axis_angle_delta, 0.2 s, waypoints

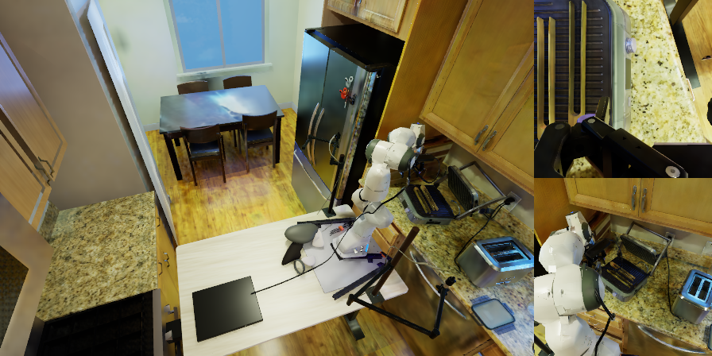R 416 181 261, -4 -31 -95, -95 32 -7, 84. Camera -834 -745 1411, 23 70 -67, 95 -31 0

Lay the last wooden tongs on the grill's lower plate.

done
